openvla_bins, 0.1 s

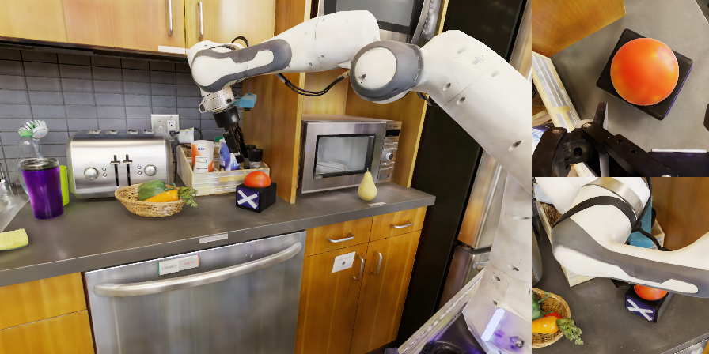R -73 -61 900, 33 88 35, -5 39 -92, 87. Camera 367, 5 -96 -29

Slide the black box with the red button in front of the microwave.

128 128 128 128 128 128 254
